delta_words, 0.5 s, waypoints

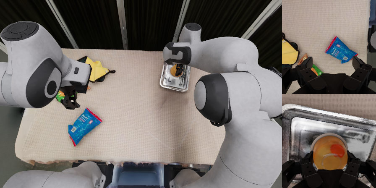R 229 840 504, -1 100 -7, -5 -7 -100, 63. L -241 561 219, 0 100 -3, -8 -3 -100, 85. Camera 874, 0 93 37, 100 0 0

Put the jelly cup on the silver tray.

R left 1 down 7 away 6 cw 1 close 40
